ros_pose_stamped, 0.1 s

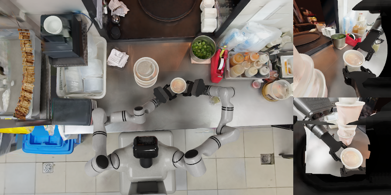R 391 -256 90, 20 55 -81, 94 -34 0, 62. L 381 -180 84, 45 -64 -62, -82 -58 0, 62. Camera 201 -3 1537, 10 -1 -100, -4 -100 1
right_pose: {position: {x: 0.3908, y: -0.2563, z: 0.0903}, orientation: {x: -0.778, y: -0.548, z: -0.251, w: 0.177}}
right_gripper: {position: 0.0620}
left_pose: {position: {x: 0.3814, y: -0.1800, z: 0.0841}, orientation: {x: 0.800, y: -0.413, z: 0.386, w: 0.201}}
left_gripper: {position: 0.0620}

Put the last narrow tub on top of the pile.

right_pose: {position: {x: 0.3951, y: -0.2561, z: 0.1065}, orientation: {x: -0.777, y: -0.549, z: -0.252, w: 0.178}}
left_pose: {position: {x: 0.3852, y: -0.1822, z: 0.1021}, orientation: {x: 0.798, y: -0.414, z: 0.388, w: 0.205}}
